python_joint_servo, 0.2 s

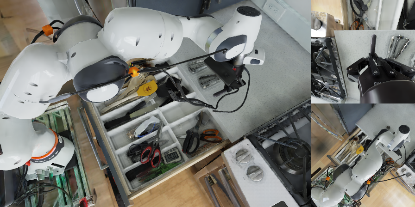R joints -2 44 1 -71 -14 119 0, 764 -59 55, 5 -20 -98, -8 98 -20, 16. Camera 299 -345 783, 18 41 -89, 92 -39 1
arm.servo_j([-0.035, 0.772, 0.023, -1.246, -0.247, 2.081, -0.006])
arm.gripper.move(0.016)

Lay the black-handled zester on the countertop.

arm.servo_j([-0.031, 0.865, 0.022, -1.120, -0.245, 2.065, -0.005])
arm.gripper.move(0.000)
